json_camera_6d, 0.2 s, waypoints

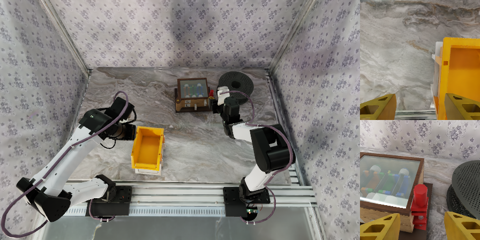R 181 -113 995, -22 -64 74, 97 -21 11, 40. L -226 55 812, -1 17 98, 100 6 0, 43. Camera 952, 0 -49 -87
{"right": {"position": [0.181, -0.113, 0.995], "rotation": [-0.087, -0.740, -0.667, 0.971, -0.213, 0.109], "gripper": 0.040}, "left": {"position": [-0.226, 0.055, 0.812], "rotation": [0.056, -0.983, 0.173, 0.998, 0.057, 0.001], "gripper": 0.043}}

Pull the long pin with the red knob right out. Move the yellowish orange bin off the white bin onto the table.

{"right": {"position": [0.181, -0.114, 0.995], "rotation": [-0.082, -0.740, -0.668, 0.971, -0.211, 0.116], "gripper": 0.040}, "left": {"position": [-0.202, 0.086, 0.794], "rotation": [0.076, -0.954, 0.289, 0.997, 0.070, -0.032], "gripper": 0.042}}
